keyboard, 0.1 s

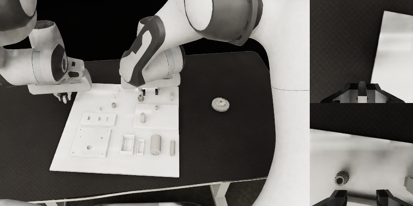R -13 672 691, -2 100 1, 99 2 10, 36. L -312 673 666, -1 100 0, 99 1 11, 9. Camera 726, 0 73 69, 100 0 0

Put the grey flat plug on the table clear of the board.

R> a6 w1 z3 L> a5 f3 x9
